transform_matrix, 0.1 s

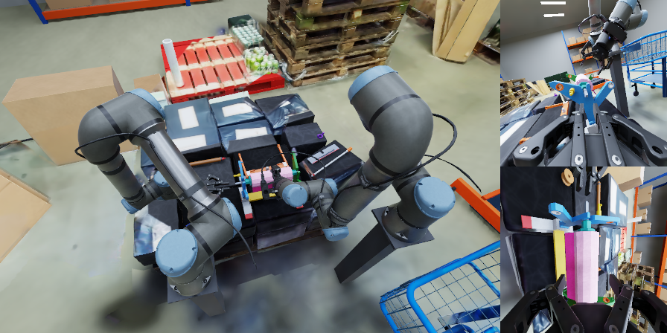R 340 10 207, 72 3 -69, 69 0 72, 87. L 392 224 148, -6 -100 -8, -96 8 -26, 23. Camera -264 245 1146, 59 -12 -79, -22 -98 -1
right matrix: -0.020 0.692 0.721 0.340 1.000 0.003 0.026 0.010 0.016 0.722 -0.692 0.207; gripper: 0.087
left matrix: -0.266 -0.962 -0.065 0.392 -0.055 0.083 -0.995 0.224 0.962 -0.261 -0.075 0.148; gripper: 0.023

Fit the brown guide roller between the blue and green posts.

right matrix: -0.022 0.692 0.721 0.339 1.000 0.004 0.026 0.010 0.015 0.722 -0.692 0.207; gripper: 0.088
left matrix: -0.241 -0.958 -0.153 0.401 -0.151 0.193 -0.969 0.230 0.959 -0.210 -0.192 0.131; gripper: 0.022
